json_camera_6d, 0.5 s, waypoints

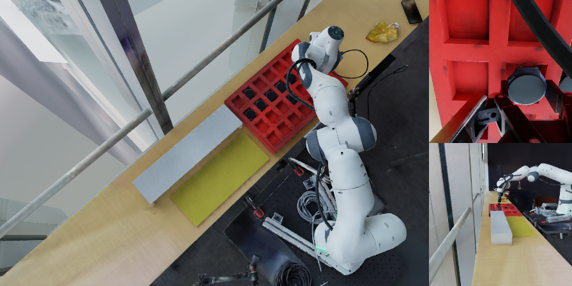R 434 -369 1576, -10 18 98, -70 69 -20, 48. Camera 1466, 1 -28 -96
{"arm": {"position": [0.434, -0.369, 1.576], "rotation": [0.710, 0.702, -0.054, -0.696, 0.689, -0.202], "gripper": 0.048}}

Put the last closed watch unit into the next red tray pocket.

{"arm": {"position": [0.433, -0.369, 1.582], "rotation": [0.709, 0.704, -0.051, -0.698, 0.688, -0.200], "gripper": 0.008}}
